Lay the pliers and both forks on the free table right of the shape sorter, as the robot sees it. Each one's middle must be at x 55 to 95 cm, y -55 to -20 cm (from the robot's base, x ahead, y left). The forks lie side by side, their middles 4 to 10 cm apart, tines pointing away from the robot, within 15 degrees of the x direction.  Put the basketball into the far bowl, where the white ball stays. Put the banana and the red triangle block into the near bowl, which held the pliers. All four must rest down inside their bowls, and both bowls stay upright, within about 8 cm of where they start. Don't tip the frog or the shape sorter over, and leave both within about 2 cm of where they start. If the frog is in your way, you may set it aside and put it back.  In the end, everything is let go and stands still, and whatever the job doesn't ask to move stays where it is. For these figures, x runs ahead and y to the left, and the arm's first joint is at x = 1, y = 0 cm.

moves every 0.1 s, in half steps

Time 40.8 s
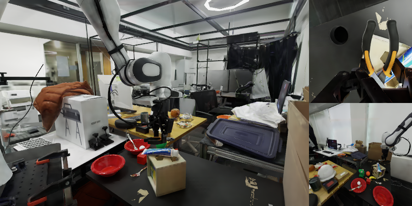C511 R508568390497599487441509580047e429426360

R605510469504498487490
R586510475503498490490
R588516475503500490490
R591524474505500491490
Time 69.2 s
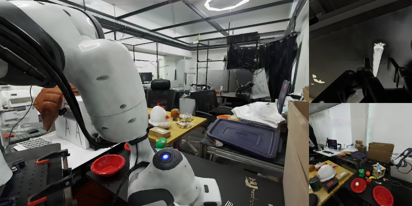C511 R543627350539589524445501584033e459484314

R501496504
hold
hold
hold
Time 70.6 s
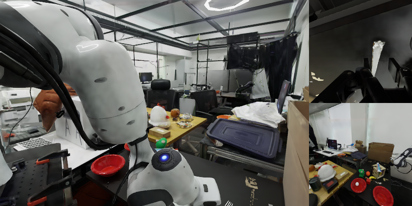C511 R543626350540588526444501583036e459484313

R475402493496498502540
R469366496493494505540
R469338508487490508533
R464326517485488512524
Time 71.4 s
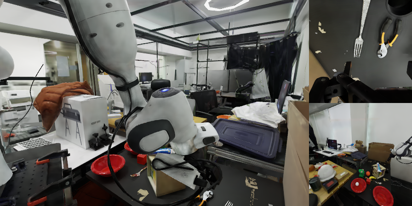C511 R540587358535591522433508574087e450448320

R450382571478490517500
R453408574482492516500
R456430570484494514500
R469454540487498512500
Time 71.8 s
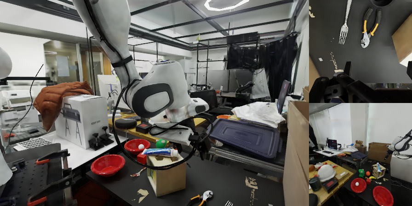C511 R535574371528594518426509567087e443435330

R471468542487500510500
R474474550487498510500
R472476566485496510500
R478476553487498508500
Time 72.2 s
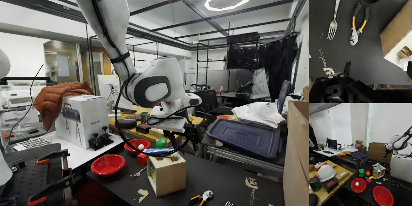C511 R530572381524596516422509562087e441433336

R485478558487498508500
R487480560487498508500
R488484568485496508500
R494484551487498506500
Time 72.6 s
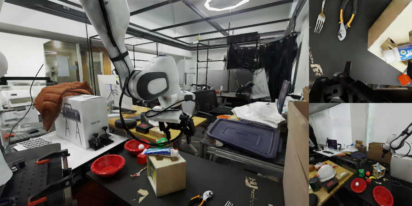C511 R527571392520597513419509558087e440432342

R493486557487498506500
R494488561485496506500
R491490574485496508500
R497490559487498506500
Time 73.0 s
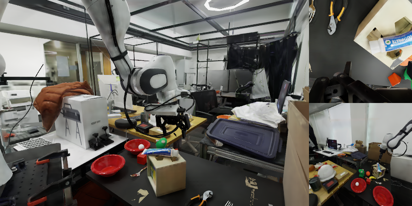C511 R523570403516598509415509553087e439432348

R498496565489498505500
R499502569487496508500
R498506579487494508500
R502506564489498505500
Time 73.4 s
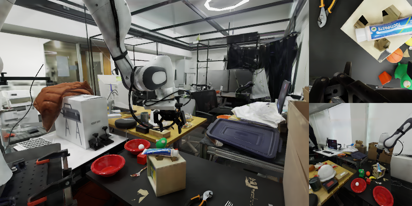C511 R521570411513599506413508548087e439433352

R501510570489498505500
R499516575489496507500
R496520583487494508500
R501516568491498505500
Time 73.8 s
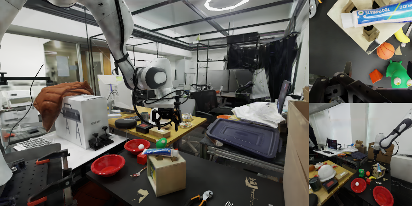C511 R518571422510599503410507543087e440437358

R501528570491498505500
R501538568489496507500
R499548575489494507500
R502540562491498505500
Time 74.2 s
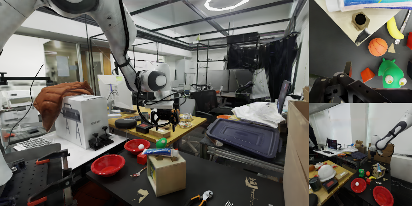C511 R516576431506600501408506538087e443443363

R505552556491496505500
R506564546489496507500
R508578543489494507500
R511564537491496505500
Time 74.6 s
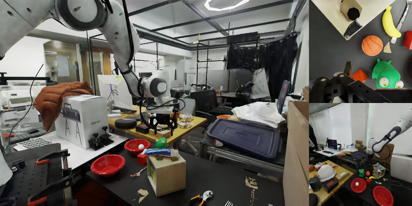C511 R513586439502600498406503534087e446452369

R510572531491494505500
R511574525491492505500
R513576523491492505500
R513568521490492503500
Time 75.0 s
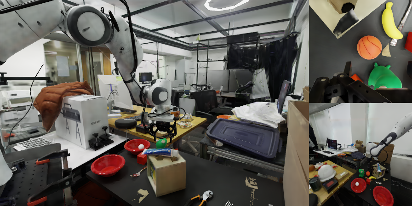C511 R513596442499600496405500531087e449461372

R514560514490494501500
R515548510492496499500
R515538508492498499500
R515530506492498499500
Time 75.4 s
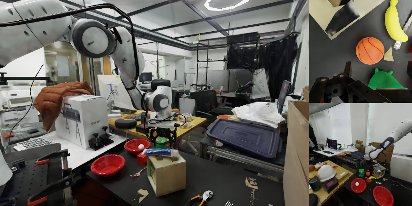C511 R513605442497600495404499528087e450470375

R513522504494498499500
R513520504494498499500
R511516505494498499500
R511516505494498499500
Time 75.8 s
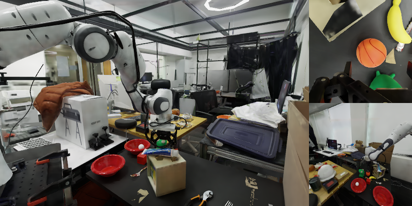C511 R513609442497600495404498528087e450473375

R511518505494498499500
R511512505494498499500
R511508505494500497500
R511502505494500497500
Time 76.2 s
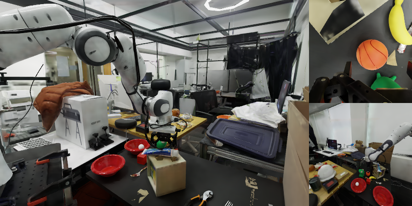C511 R513611442496600495404498527087e451475375

R509498505494500497500
R509496507494500497500
R509496505494500497500
R507498505494500499500
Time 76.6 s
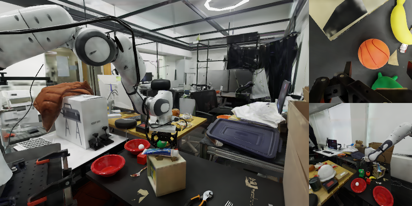C511 R514611442498600493404499526087e450475376

R502500504
hold
hold
hold
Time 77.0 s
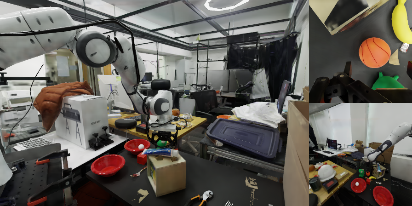C511 R514611443498600491403500526087e450476378

hold
hold
hold
R498498500
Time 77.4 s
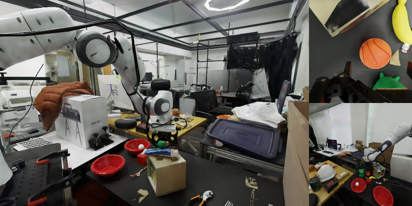C511 R514611443498600491404500527087e450476378

R498498500
R498498500
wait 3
R500520498
R499542494
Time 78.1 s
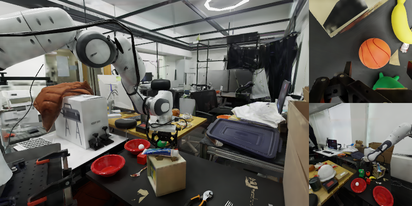C511 R514612443497600491404500527087e450477378

R499558494
R501566496
R506562499
R510552503
